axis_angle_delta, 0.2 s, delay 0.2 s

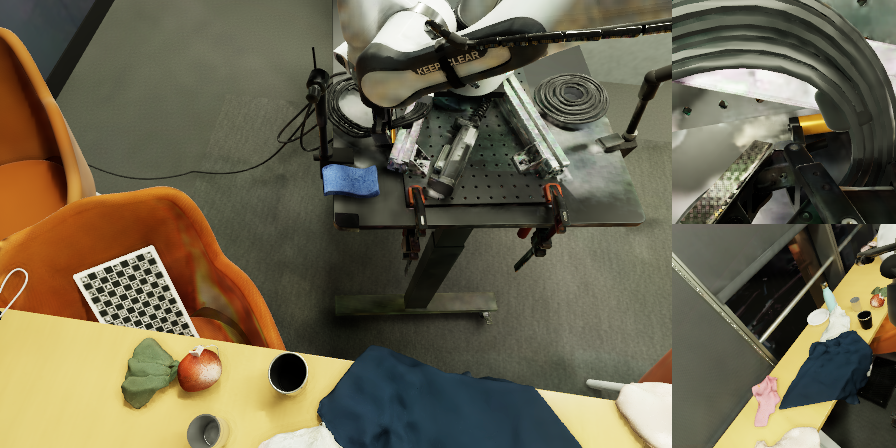R 132 -171 178, 3 21 -98, 99 -12 0, 43. Camera 717 -258 899, -46 -2 -89, -3 100 -1

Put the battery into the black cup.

position: -0.2 -1.3 0.7; rotation: 0.03 0.99 0.14 0.4; gripper: 0.3
